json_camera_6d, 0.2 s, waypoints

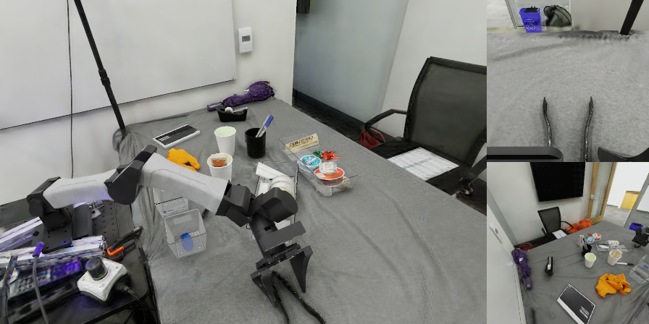R 101 300 613, 40 83 -38, -90 29 -32, 73. Camera 623, -6 -82 -56
{"arm": {"position": [0.101, 0.300, 0.613], "rotation": [0.160, -0.476, -0.865, -0.901, 0.286, -0.325], "gripper": 0.073}}

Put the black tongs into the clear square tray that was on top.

{"arm": {"position": [0.098, 0.308, 0.623], "rotation": [0.200, -0.461, -0.865, -0.896, 0.272, -0.352], "gripper": 0.074}}
